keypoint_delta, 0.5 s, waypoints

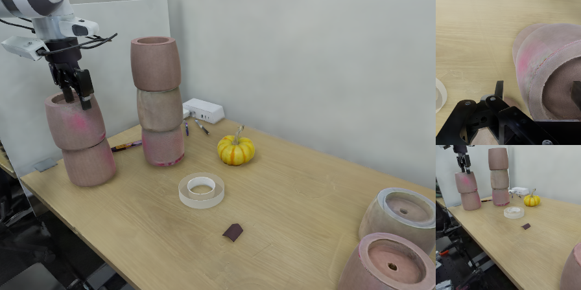R -366 298 688, 0 100 0, -80 0 60, 76. Camera 556, 0 52 85, 100 0 0

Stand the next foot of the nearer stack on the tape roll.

R500498500498500503505500498
